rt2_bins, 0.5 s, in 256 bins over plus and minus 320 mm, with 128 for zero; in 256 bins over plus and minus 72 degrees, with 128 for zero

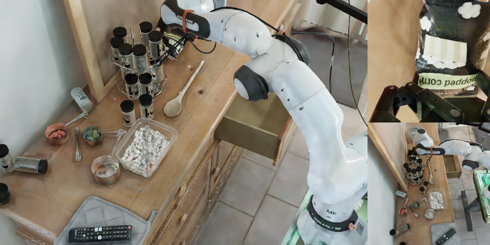R 772 -393 312, 29 -3 -96, 92 27 27, 87. Camera 20 768 1462, 33 -55 -77, -85 -52 0

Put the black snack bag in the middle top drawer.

0 128 128 128 128 128 128 3
